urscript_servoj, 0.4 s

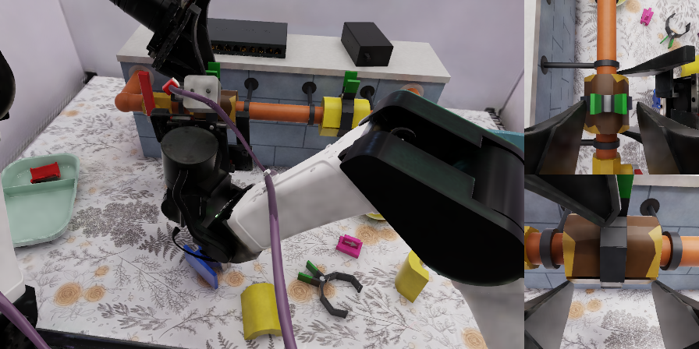R joints 67 127 76 60 65 -10, 347 119 164, 100 3 6, 3 -100 4, 85. L joints -10 112 118 -82 54 68, 365 126 257, 0 -82 -57, -100 -5 7, 55. Camera -113 2 519, 72 5 -69, 11 -99 4
servoj([1.1753, 2.2225, 1.3207, 1.0477, 1.1388, -0.1673]) # right
rq_move(22) # right
servoj([-0.1678, 1.9508, 2.0561, -1.4384, 0.9396, 1.1954]) # left
rq_move(104) # left

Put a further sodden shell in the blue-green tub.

servoj([1.1568, 2.2367, 1.3386, 1.0325, 1.1111, -0.1423]) # right
rq_move(20) # right
servoj([-0.1759, 1.9355, 2.0540, -1.3958, 0.9315, 1.1855]) # left
rq_move(101) # left
